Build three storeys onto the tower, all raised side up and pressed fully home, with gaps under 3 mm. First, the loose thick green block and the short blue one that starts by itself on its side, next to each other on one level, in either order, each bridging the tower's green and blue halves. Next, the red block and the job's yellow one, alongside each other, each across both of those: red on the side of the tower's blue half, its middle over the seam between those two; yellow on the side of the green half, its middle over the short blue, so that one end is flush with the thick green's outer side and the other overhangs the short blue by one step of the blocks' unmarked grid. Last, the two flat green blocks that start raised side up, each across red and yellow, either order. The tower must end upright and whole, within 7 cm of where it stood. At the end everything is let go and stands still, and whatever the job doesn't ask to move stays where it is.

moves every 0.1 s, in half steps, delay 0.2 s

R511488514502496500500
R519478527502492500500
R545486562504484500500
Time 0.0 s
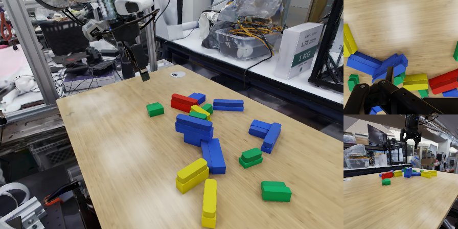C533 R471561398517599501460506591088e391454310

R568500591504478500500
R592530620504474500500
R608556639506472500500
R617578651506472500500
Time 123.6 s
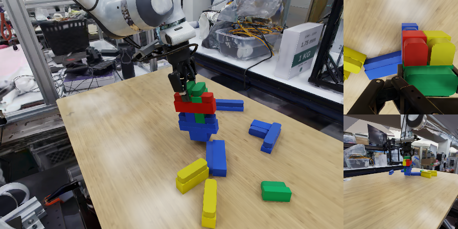C533 R507578397523597494543495590063e417462325

R502504498
R502504498
hold
hold
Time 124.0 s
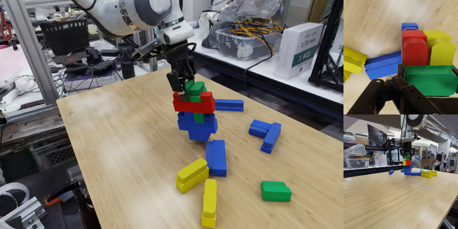C533 R506578397523597494543496590063e417461325

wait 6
R502502502
R502502504
R504500504
R504498504
R504498504
hold
hold
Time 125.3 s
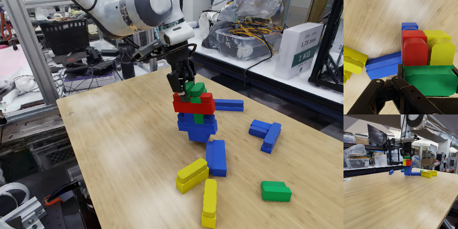C533 R506578397523597493543496590063e417462325

hold
hold
hold
hold
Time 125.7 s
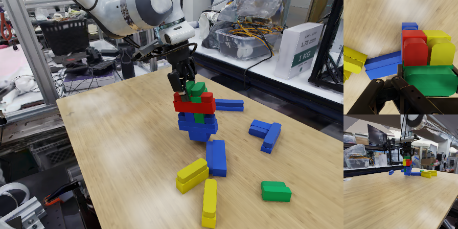C533 R507578397523597493543496590063e418462325

R500500500502500506490
R500502500503500512490
R502506500507500518490
R504510502509502522490
R504514504509502522490
R504516504509502520490
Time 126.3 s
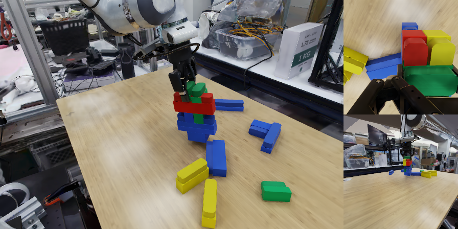C533 R507579396517598494543498590063e419462326

R500518506507502514490
R498520508504502510490
R496514506504502506490
R496514506
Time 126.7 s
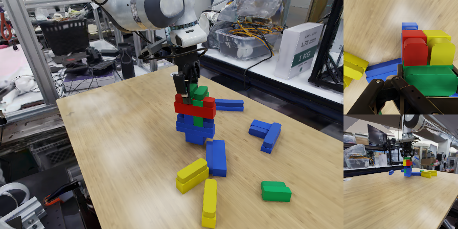C533 R508581396511599496544499590063e421463326

R498512506
R498514504
R500516506
R500516506
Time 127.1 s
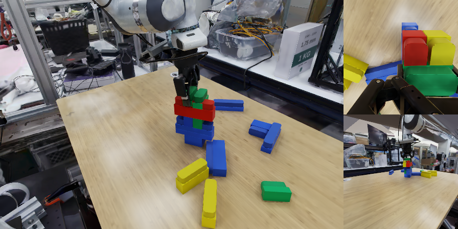C533 R507583396510599496543500590063e422464327

R500516506
R498516506
R498514506
R498514506
R498514506
R498514504
R498514504
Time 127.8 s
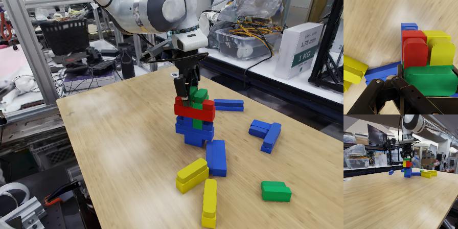C533 R507583396509600497544499590063e422464327

R498514504
R498514504504500504490
R498516502504500510490
R498518502507498512490
R498520502507498514490
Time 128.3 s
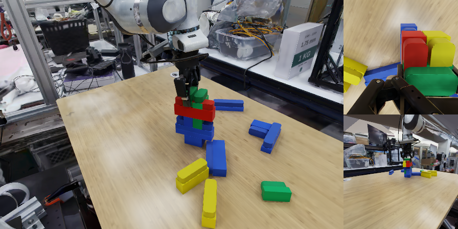C533 R507583396508600498544498590063e423464327

R496520502505500516490
R496522502505500516490
R496522502503500512490
R494524502500500510490
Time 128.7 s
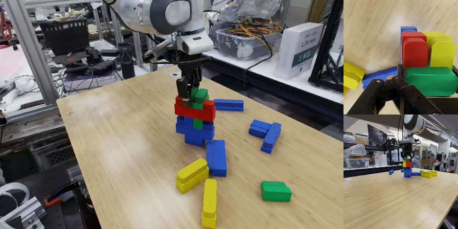C533 R508584397502600502544497590063e424465326

R494524500498500506490
R494524500498500506490
R494524500
R494524500
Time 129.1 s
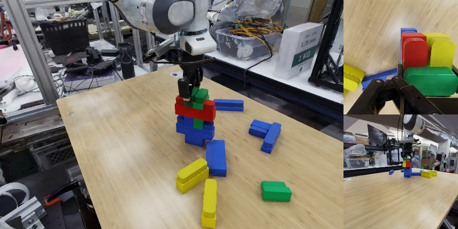C533 R508584397500600503544497590063e425465326

R494524500
R494524500
R494524500
R494524500
R494520500498500504526
R494514500498500504526
R494508500498500504526
R498492500498500504516
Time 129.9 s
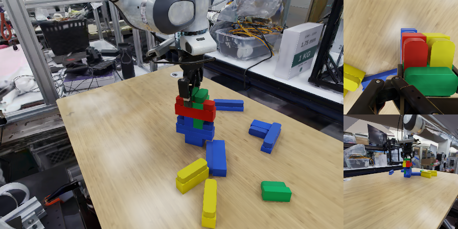C533 R507585397499600503544498590077e426466327

R500470500500500502507
R500456498
R496434494
R492414490
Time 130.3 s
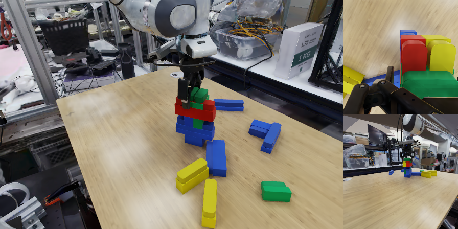C533 R508585398499600503544498590088e426466327

R489398488
R487388487
R485396485
R483408485
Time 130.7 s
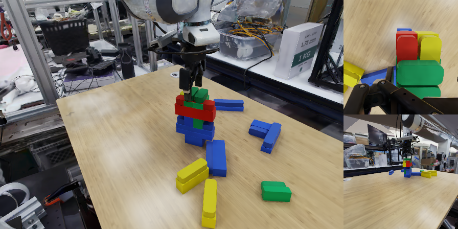C533 R509575399498600503544498590088e424465326

R483432485
R485450485
R485468485
R485476485
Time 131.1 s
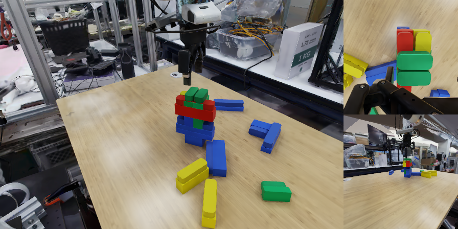C533 R509565399499600503544497590088e421463324

R485480485
R485480485
R487480485
R487480485
R487480489
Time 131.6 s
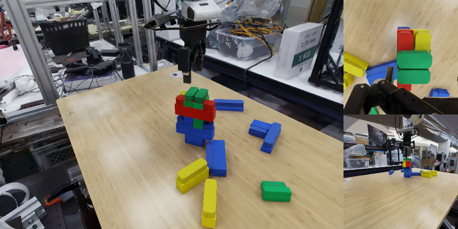C533 R509565398498600503544498590088e421462324

R490484490
R494492494
R496500496
R498506498
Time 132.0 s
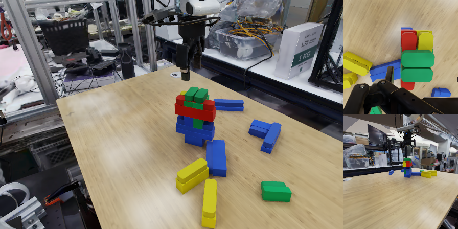C533 R508562397498600503544499590088e419462323

R498508498
R500506500
hold
hold
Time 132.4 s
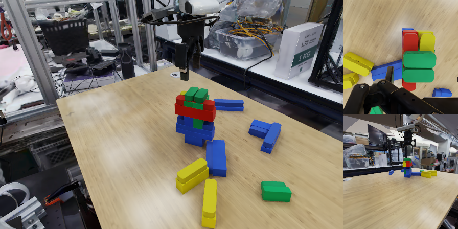C533 R507562397497600502544499590088e419461323

R504500502
R504500502
R504500502
R504500502
R504500502
R504500502
R502500502
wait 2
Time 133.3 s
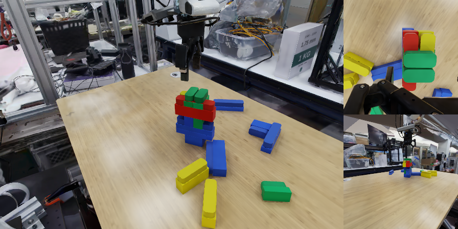C533 R507562397498600502544499590088e419461323

hold
hold
hold
hold
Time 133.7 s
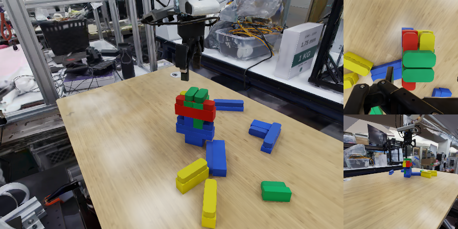C533 R507562397498600503544499590088e419461323

done
